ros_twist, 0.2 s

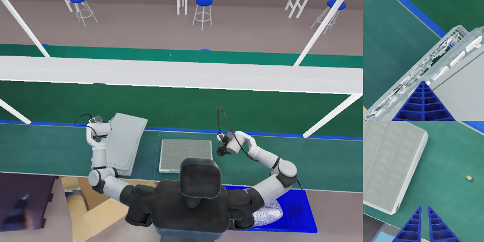R 373 -221 158, 22 12 -97, 46 -89 0, 12. L 444 611 206, 36 35 -87, 69 -72 0, 0. Camera -110 30 1330, 53 3 -85, 6 -100 0

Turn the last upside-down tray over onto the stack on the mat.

right_twist: {linear: {x: 0.000, y: 0.000, z: 0.000}, angular: {x: 0.00, y: 0.00, z: 0.00}}
right_gripper: {position: 0.012}
left_twist: {linear: {x: 0.000, y: -0.022, z: 0.002}, angular: {x: 0.00, y: 0.00, z: 0.00}}
left_gripper: {position: 0.000}
